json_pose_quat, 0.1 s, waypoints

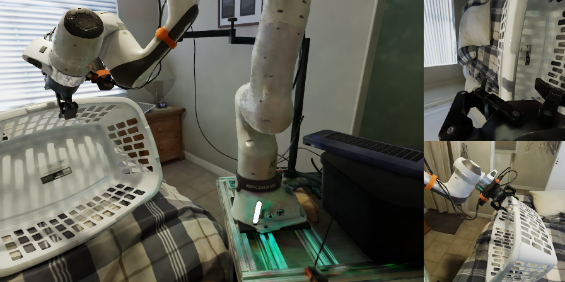R 575 -121 366, 55 -60 -57, -43 38 -82, 86. Camera 188 656 513, -9 -94 -34, -100 9 0
{"arm": {"position": [0.575, -0.121, 0.366], "rotation": [0.153, -0.347, 0.816, -0.436], "gripper": 0.086}}

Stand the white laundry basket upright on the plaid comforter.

{"arm": {"position": [0.594, -0.132, 0.359], "rotation": [0.157, -0.341, 0.812, -0.447]}}
